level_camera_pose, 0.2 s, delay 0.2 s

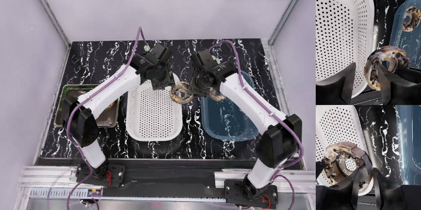R 106 778 478, -16 87 46, 93 30 -23, 24. L 7 767 507, 29 84 46, 93 -36 6, 40. Camera 973, -4 88 48, 100 4 0
R527695369484587546593530477024 L502692377529584546593464506040

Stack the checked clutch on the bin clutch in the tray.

R526694370483587546593530477000 L506696373536588532593463496041
